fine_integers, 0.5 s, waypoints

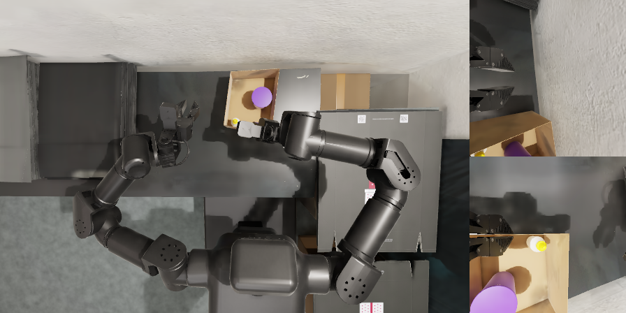R 400 6 132, 4 33 -94, 98 -17 -2, 3. L 489 237 202, 61 -7 -79, -12 -99 0, 28. Camera 374 39 1149, -8 3 -100, 0 -100 -3
39991,636,13183,-22130,-18552,-3668,309,48946,23708,20235,29256,-1676,10139,2783

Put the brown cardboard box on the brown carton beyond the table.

40226,882,14338,-22075,-18587,-3866,0,48923,23715,20207,29264,-1668,10125,3012
